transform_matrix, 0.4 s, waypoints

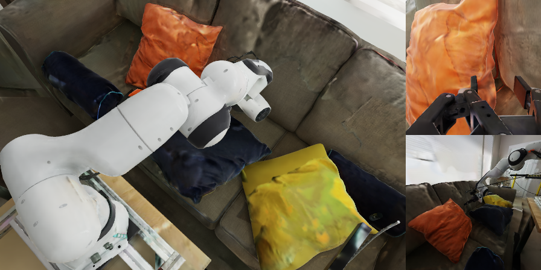R 735 186 352, 35 89 -29, 75 -46 -48, 49. Camera 87 -297 1316, 33 30 -89, 67 -75 0
matrix: 0.560 0.749 0.355 0.735 0.051 -0.458 0.887 0.186 0.827 -0.479 -0.295 0.352; gripper: 0.049

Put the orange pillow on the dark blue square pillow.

matrix: 0.552 0.754 0.356 0.763 0.048 -0.455 0.889 0.262 0.832 -0.474 -0.287 0.319
